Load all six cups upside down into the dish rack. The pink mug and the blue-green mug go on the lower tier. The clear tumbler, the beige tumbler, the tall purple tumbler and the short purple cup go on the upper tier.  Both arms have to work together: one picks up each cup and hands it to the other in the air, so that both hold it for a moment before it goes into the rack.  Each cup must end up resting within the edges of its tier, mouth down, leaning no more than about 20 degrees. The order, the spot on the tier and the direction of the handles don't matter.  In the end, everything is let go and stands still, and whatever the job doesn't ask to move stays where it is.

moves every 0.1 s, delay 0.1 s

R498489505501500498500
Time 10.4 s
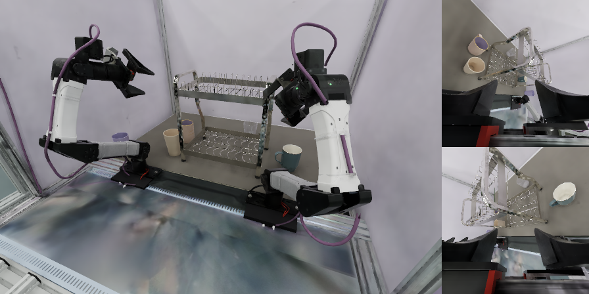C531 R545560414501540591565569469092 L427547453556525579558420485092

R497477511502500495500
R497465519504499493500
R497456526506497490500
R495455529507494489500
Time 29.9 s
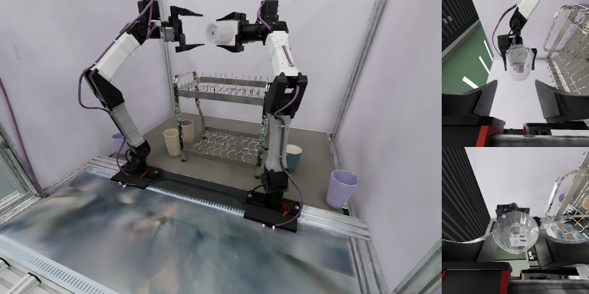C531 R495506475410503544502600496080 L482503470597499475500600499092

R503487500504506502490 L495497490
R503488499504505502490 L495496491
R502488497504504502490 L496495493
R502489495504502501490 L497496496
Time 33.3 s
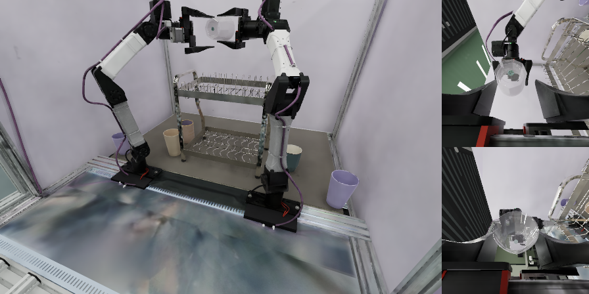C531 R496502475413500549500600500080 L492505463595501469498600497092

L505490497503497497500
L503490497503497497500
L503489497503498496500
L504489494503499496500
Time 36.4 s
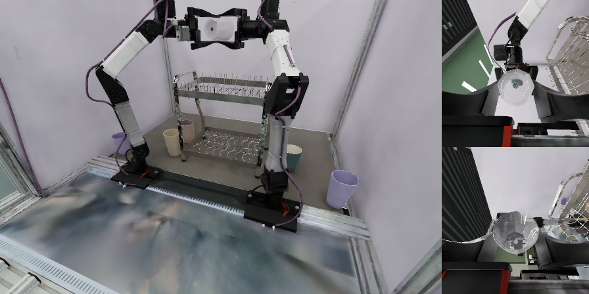C531 R495503474412500548500600499080 L497502460596500472500600500073

R501499500500500500513 L498498499
R501499500500500500512 L498498499
R498503500
R495506501498498500500 L507505504
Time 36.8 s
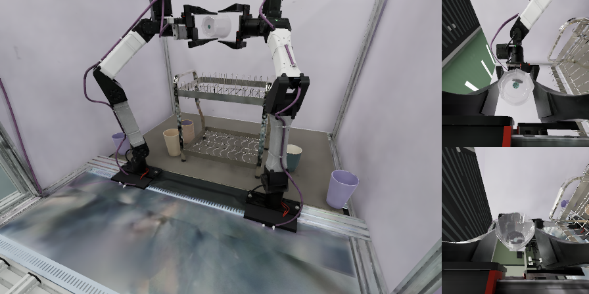C531 R497501474413499550499600502092 L495500459596498472502600501073

R495507502497498500500 L511508506
R495507502497498500500 L510507506
R496506502 L509507505
R497506502 L505504503
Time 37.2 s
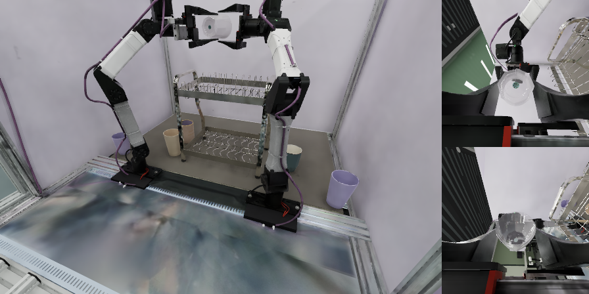C531 R497501474413499550499600501092 L496501459596499472501600501073

R497504501
R498502500
R498500499
hold
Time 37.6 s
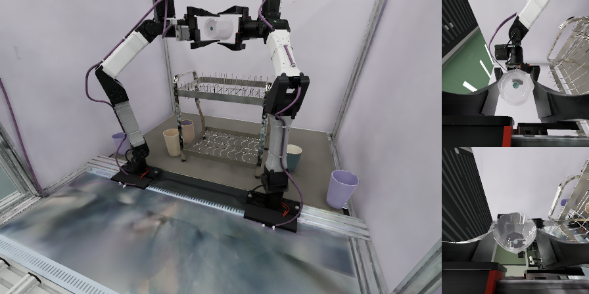C531 R496502475413500549499600499092 L497502460596500472501600500073

R511500493
R523500486
R534500479
R542496474502500499500
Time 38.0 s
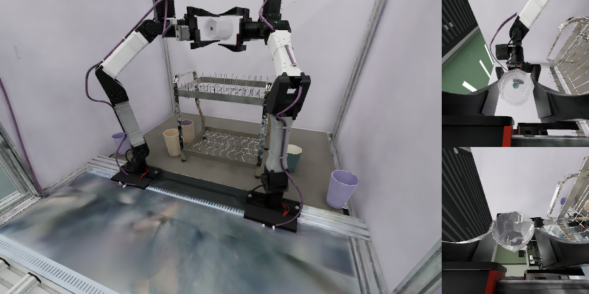C531 R499504474413501549499600498092 L497502460596500472500600500073

R536496475
R535502478502500497500
R536511483500503495500
R541517487499506493500
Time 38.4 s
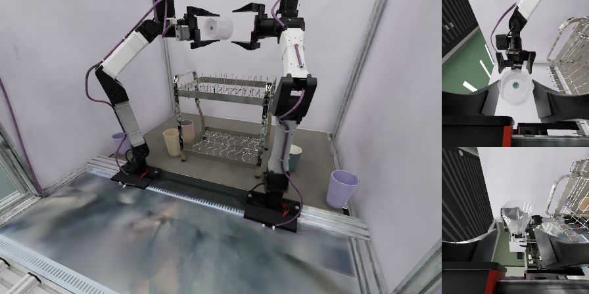C531 R511501467415499553500600501092 L497502460596499472501600500073

R543521489499510491460 L494500492
R543523489498511490460 L489501485499500500490
R539522490499511490462 L486501481
R538522488500512489489 L487502484493496501490
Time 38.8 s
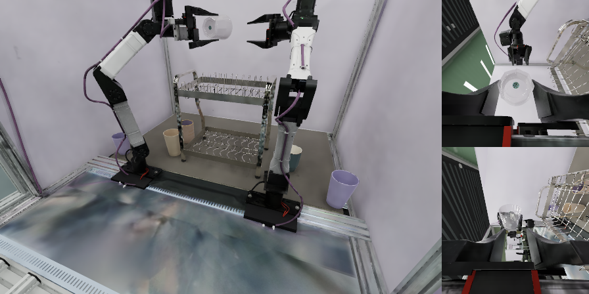C531 R526505465423505564507600501052 L495501457596499471502600501073

R538524490499512488493 L490504492488492502490
R536524491499512489500 L496509500485490504490
R535524490499511488500 L502511509483489505490
R537529494497511488500 L505511514481488505490
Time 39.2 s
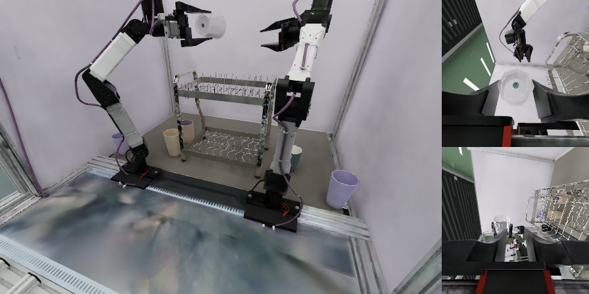C531 R538510463435512575518598500043 L490499451597495475503600494073

R537530494497512488500 L506512515481488504490
R537534496496511488500 L506511514481488504490
R537539496494511488500 L505509514481488503490
R537541496492511487500 L504505515482488501490
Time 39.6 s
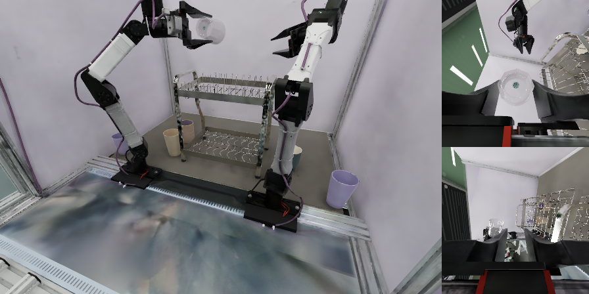C531 R550517462447520582529596496043 L491502454599496485501598478073

R527533496493508490500 L503504513486491501490
R525536496492506490500 L504504513486491501490
R526541496491506490500 L504505512485491500490
R531547495489507489500 L505505512484490500490
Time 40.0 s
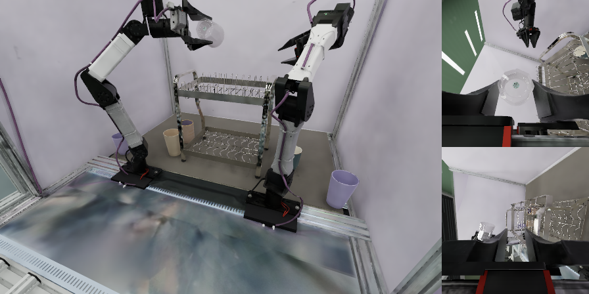C531 R558526461457529586539592489043 L491503457600496494502594466073

R525538494491506490500 L506505510487492500490
R521536491491505488500 L506505511486492500490
R520538489490504487500 L507506512485491500490
R523544487488505486500 L508507513483490500490
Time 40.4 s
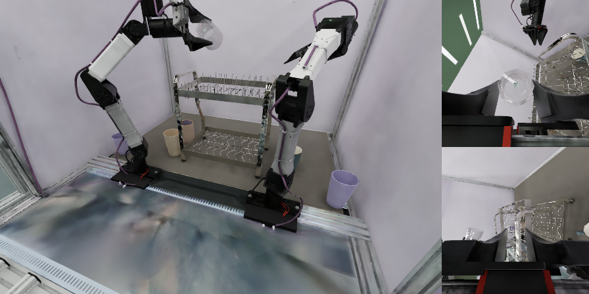C531 R566537461466540585546586478043 L491504459600496503505589455073

R519535489490504490500 L509506510487492500490
R518537487489503489500 L509506512486491500490
R518538486488502488500 L507505512485491500490
R518541484486502487500 L506504512484490499490
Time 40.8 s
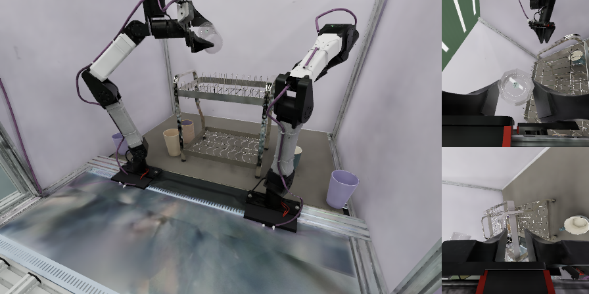C531 R572547459474551582553578468043 L492506462599497511508583445073

R518544483484502486500 L506505513482489499490
R518547482483502485500 L504506513481488499490
R515542483484502486500 L504505512482489499490
R515541483484501485500 L504508513481488499490
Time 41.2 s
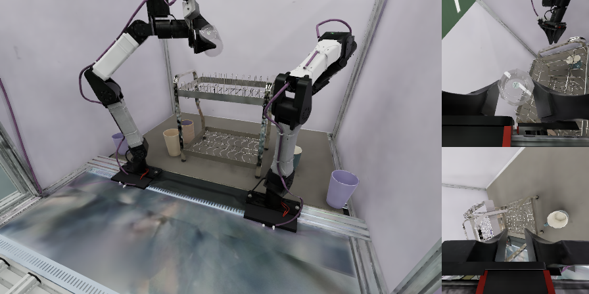C531 R576558456481563575559568458043 L493507465598499519514575435073

R516541484484500483500 L504510514479487499490
R513534487487499486500 L504509511483489499490
R514535487486499486500 L504510512481488499490
R515535487486499485500 L504512513479487499490
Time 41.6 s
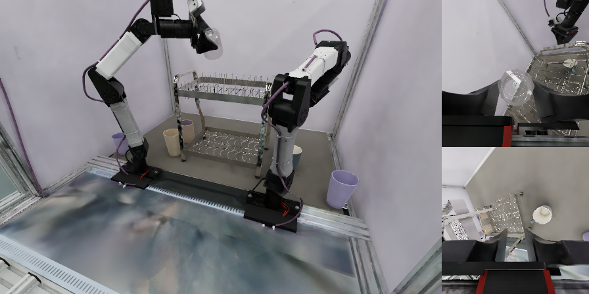C531 R579571451490576565566554447043 L494509468595502530522563426073

R514539485484499485500 L504514514476485498490
R514540484484499485500 L505517515475484498490
R516535485485500486500 L505521515475483498490
R516533486486500486500 L505522515475483498490
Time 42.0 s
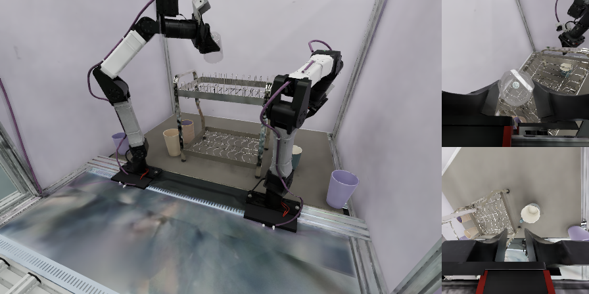C531 R582583447500585552572536440043 L496513473590508543535545418073

R515530487487500487500 L505524516475482498490
R513529488488499488500 L504525516475482498490
R512527488489499489500 L505528520475481497490
R512526489489499489500 L505531522475481497490
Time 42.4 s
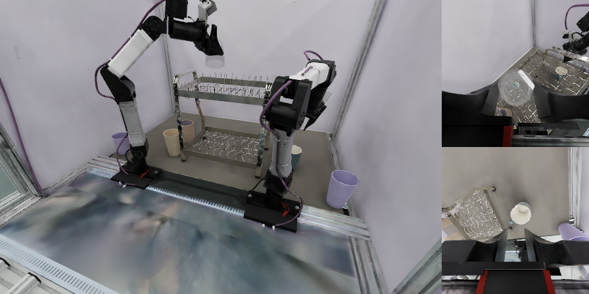C531 R584593444509590542574522437043 L498519476583517553548526416073

R512528489489500490500 L506536528477481497490
R512530489489500490500 L508538531479482497490
R511524490491500491500 L507531525484486498490
R510522491493499492500 L508535519489490499490
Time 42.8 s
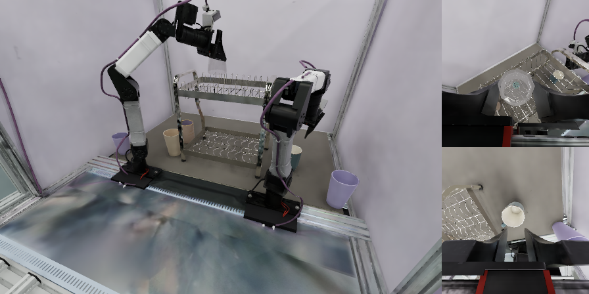C531 R586602442515593533576511435043 L499527484574527561562507422073

R509518493494499493500 L509535512493494500490
R507517493495499494500 L507535510495496501490
R506515494495499495500 L502519508498496497490
R506513494495499495500 L498503506500497493490
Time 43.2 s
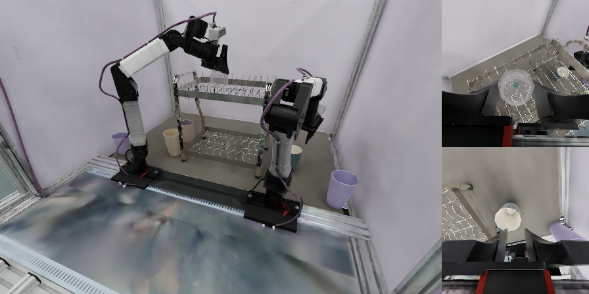C531 R587608441519594529576504435043 L502542487569537562566505425073

R505511494495499496500 L496497504501498493490
R504510493496499496500 L497496504501498494490
R503507493496499497500 L499496504501498495490
R503505494496499498500 L500502504500498496490
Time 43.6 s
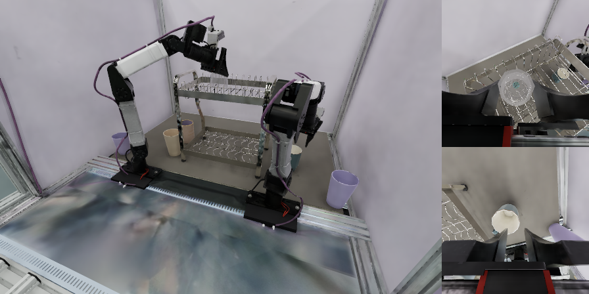C531 R588611440522594527576502435043 L501544487570534563566502425073

R503502495497499498500 L500504504500498497490
R502502495497499498500 L499505504500498498490
R502503494496499499500 L498502504500498497490
R501503494496499499500 L498502504
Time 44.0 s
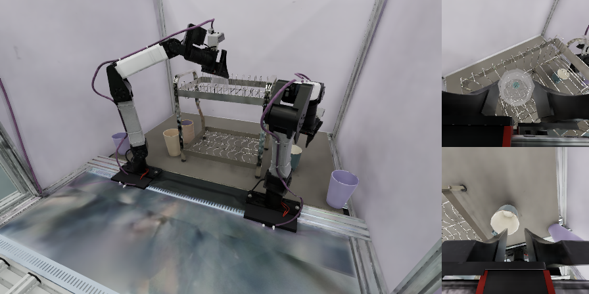C531 R588611440523593528576501435043 L502545487570533563566502425073

R501503494496499499500 L498502504
R500503495497499500500 L498502504
R499503495 L498501504
R498502496 L497502504
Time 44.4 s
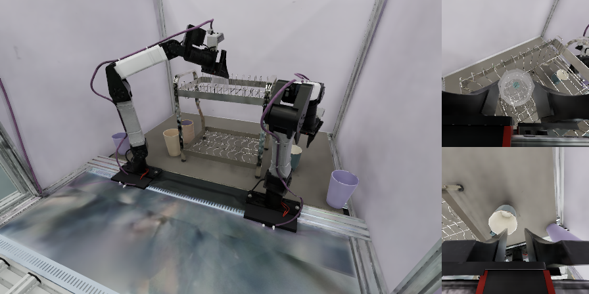C531 R589611440524593526576498435043 L502545487571532563566501425073

R498502497 L497502504
R498501498 L497501504
R499501498 L498501503
L499501501
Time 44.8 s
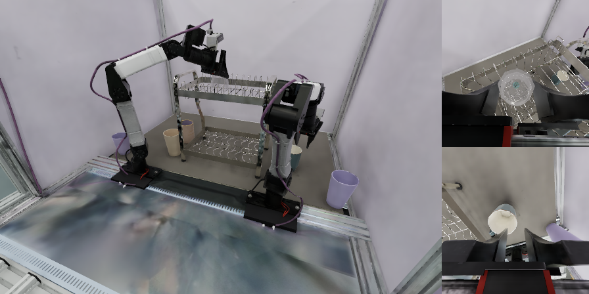C531 R589612439524594526577498436043 L501546488570532564567500426073

hold
hold
hold
hold
R501511499 L500501500500500501517
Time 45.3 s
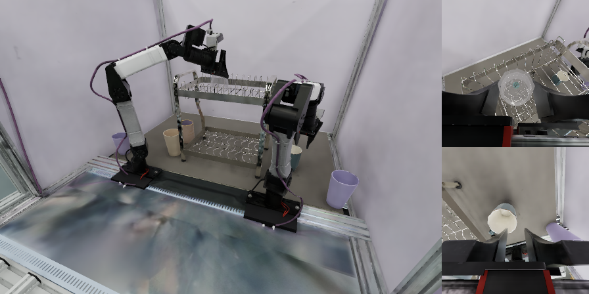C531 R588612439524594525577498436043 L501545488570532564568500426073

R502521498 L500501500500500501517
R503533498 L500501499500500501517
R506535503503500499500
R509528508505500497500 L497490496
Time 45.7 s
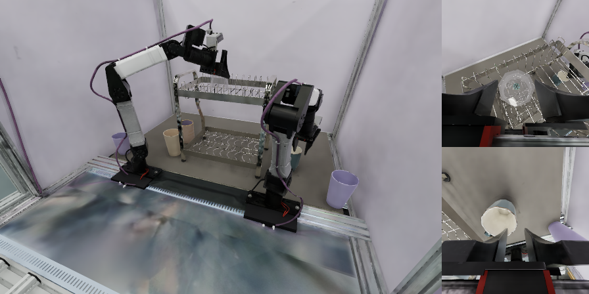C531 R586620435520596520577497436043 L501545488570532565568500427089

R511522512507500496500 L493479492
R511511513507500496500 L487466488499501498500
R509505511506500497500 L485461485497501496500
R508500510505500498500 L486473484495502498500
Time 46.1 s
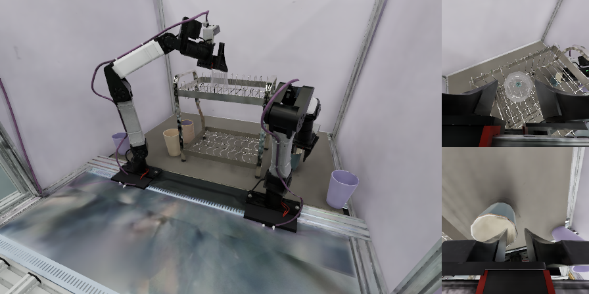C531 R587627436521595522577497436043 L498537487570529565568498427090

R507499508504500499500 L485479482490502496500
R505499507503501499500 L483485479485504494500
R505499506503501499500 L489495482487504496500
R504498506503500499460 L491495481484505493490
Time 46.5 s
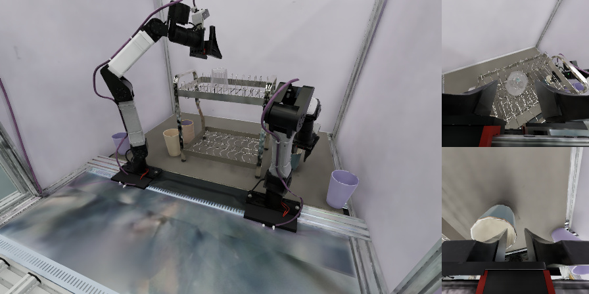C531 R588628436522595523577497436043 L491525483573526564568487428090

R503498505503500500460 L492496480482506490490
R501499503502500500472 L490490477480506486493
R500500500500500500495 L488485476479506483500
R500500500500500500495 L487481474478506482500
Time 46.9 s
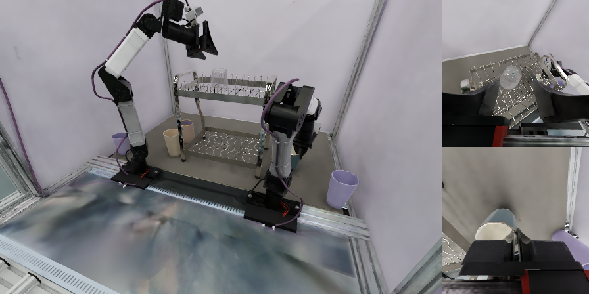C531 R589627438523594525577499436006 L489524479577528558564470430080

R500500500500500500495 L487479474478506481500
R500487500 L489480474477506481500
R500474501 L491483474477507482500
R501459503503500500495 L493485477478506484500
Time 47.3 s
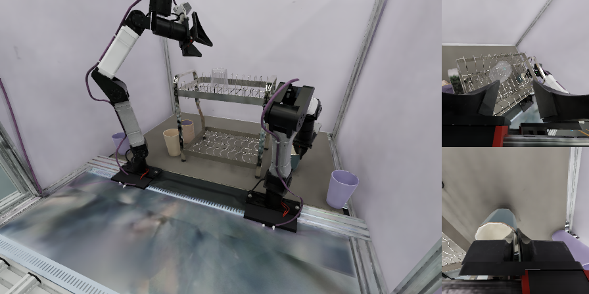C531 R589627438522594525577499436006 L484517473583524551555445437080

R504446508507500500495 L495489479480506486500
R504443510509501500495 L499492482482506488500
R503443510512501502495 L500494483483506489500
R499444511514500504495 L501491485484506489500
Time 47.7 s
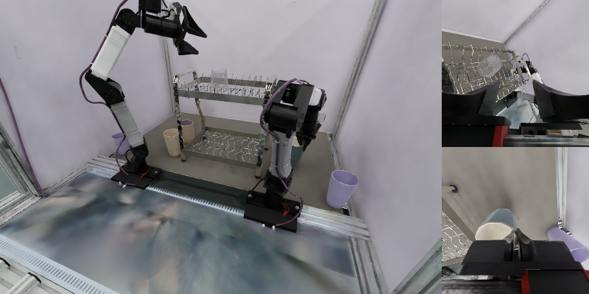C531 R591615439524593528576500435006 L480513468587520545544428447080

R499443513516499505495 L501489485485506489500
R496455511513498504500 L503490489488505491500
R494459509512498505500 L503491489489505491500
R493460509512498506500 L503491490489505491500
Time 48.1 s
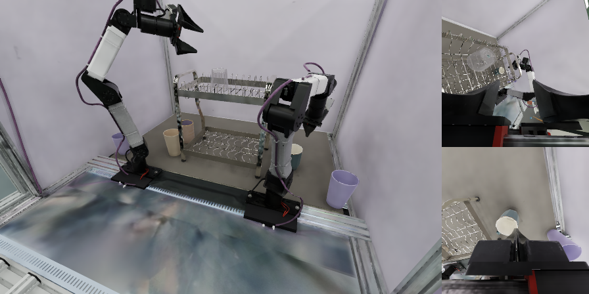C531 R594601444523588541575511435000 L478511465590518540536417457080

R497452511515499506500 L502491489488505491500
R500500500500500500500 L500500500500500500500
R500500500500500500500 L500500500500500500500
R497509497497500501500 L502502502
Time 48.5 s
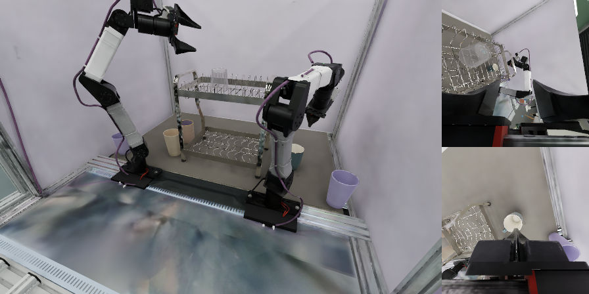C531 R595593446522585549575518436000 L477509463591515538530412463080

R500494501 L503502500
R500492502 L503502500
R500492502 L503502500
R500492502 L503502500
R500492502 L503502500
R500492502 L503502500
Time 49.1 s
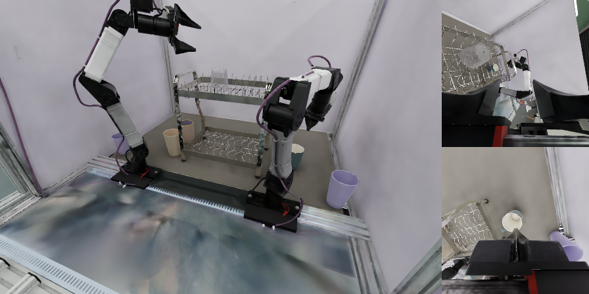C531 R594595445520586547574518436000 L477509463591515538531412463080

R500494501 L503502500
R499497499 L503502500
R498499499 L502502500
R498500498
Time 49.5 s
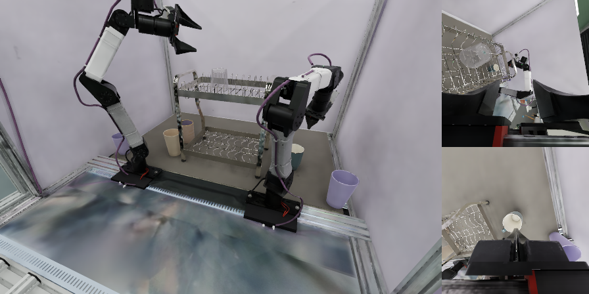C531 R595593446521585548575518436000 L478510464591516538531413463080

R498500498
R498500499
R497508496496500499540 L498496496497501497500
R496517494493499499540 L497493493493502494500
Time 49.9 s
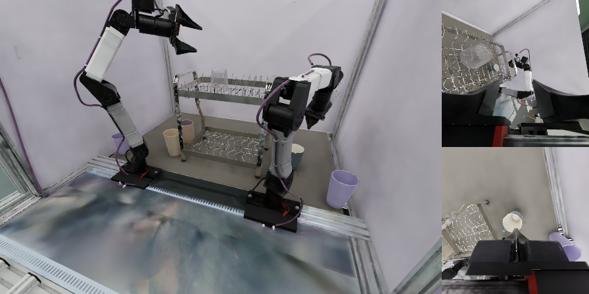C531 R595593446521585548575517436004 L478510464591516538532413462080

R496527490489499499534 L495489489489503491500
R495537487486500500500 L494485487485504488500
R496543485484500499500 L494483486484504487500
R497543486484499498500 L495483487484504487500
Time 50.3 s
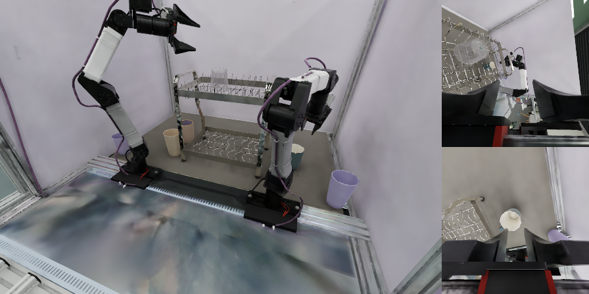C531 R593599444522589541576511436042 L476508461592514535526409469080

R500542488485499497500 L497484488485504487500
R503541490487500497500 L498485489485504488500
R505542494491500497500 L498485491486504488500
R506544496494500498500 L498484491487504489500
